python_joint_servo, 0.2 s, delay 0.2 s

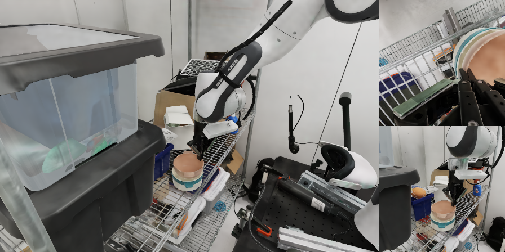R joints 1 31 -1 -120 11 152 9, 589 10 105, 3 9 -100, 33 94 9, 3. Camera 219 621 650, 50 -72 -49, -82 -57 0
arm.servo_j([0.015, 0.539, -0.018, -2.087, 0.188, 2.655, 0.159])
arm.gripper.move(0.003)

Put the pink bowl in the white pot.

arm.servo_j([-0.001, 0.591, -0.002, -2.059, 0.202, 2.680, 0.137])
arm.gripper.move(0.000)
